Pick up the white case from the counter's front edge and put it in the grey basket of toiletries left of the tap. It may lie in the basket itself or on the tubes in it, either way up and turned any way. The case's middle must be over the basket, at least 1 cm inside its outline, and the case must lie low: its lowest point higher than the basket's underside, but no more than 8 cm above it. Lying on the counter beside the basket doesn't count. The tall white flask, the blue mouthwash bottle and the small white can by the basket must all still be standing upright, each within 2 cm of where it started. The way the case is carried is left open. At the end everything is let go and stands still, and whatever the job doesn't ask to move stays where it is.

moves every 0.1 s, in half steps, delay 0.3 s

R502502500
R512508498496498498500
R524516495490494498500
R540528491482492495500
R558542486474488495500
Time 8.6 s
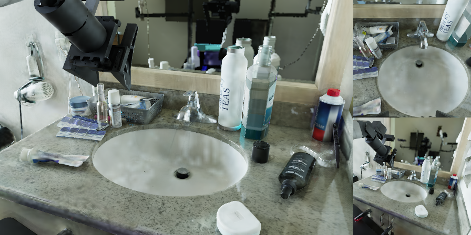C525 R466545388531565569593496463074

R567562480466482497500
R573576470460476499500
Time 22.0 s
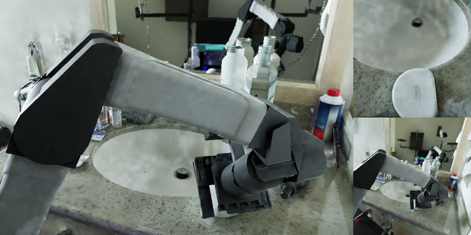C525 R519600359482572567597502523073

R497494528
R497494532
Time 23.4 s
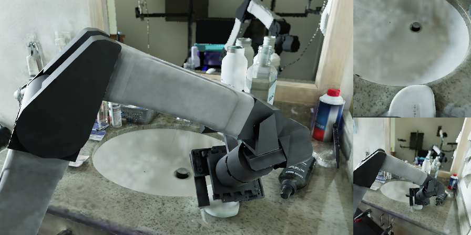C525 R518600364484571568598502522073

R502494494
R502494494
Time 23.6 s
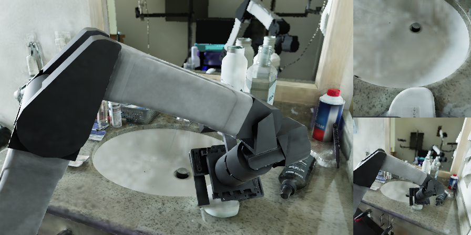C525 R518600366483571568597501523073

R502494494500502500477
R500494496500502500477
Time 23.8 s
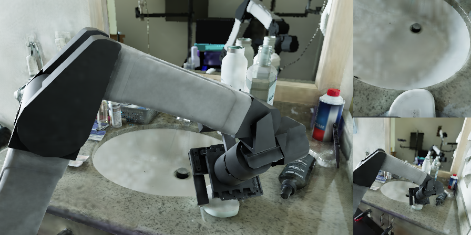C525 R518601366483571568597501523073

R500494498500500500485
R500496498500500500486
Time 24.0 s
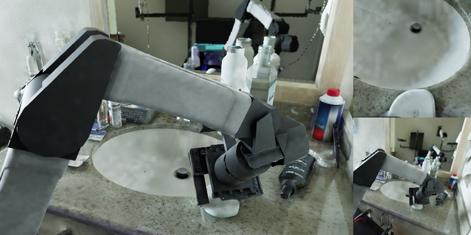C525 R518601366483571568597501523066

R500496498500500500486
R500496498500500500486
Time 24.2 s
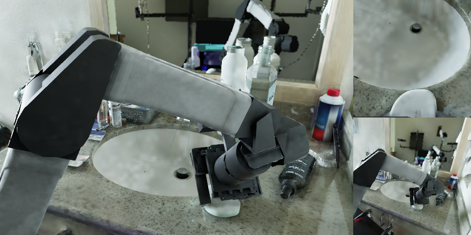C525 R518601366483571568597501523065

R500496498
R500496498
R500466504500508498490
R500436510500516498490
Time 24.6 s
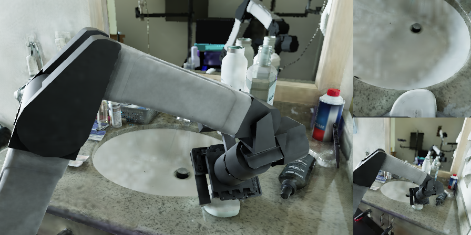C525 R517600366483571568597501523065

R493418524500526498490
R491412534498534496490
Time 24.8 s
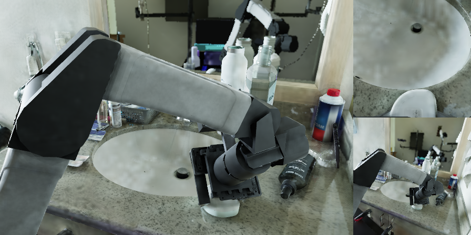C525 R517600365483571568597502522065

R484424554498538498490
R480438563496542500490
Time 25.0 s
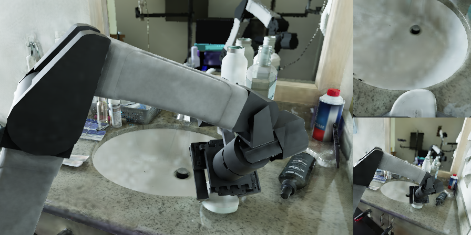C525 R517594366487571569599502517065

R491472544496534502490
R503500520494526504490
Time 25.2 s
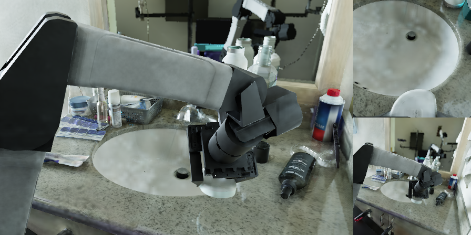C525 R514586370493571570600500510065

R512518502494518504490
R516524495494514502490
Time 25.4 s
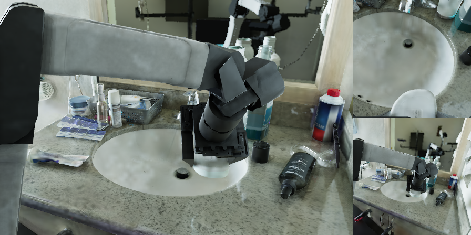C525 R511580376499571571600499503065

R514522494496508500490
R512520496496506500490
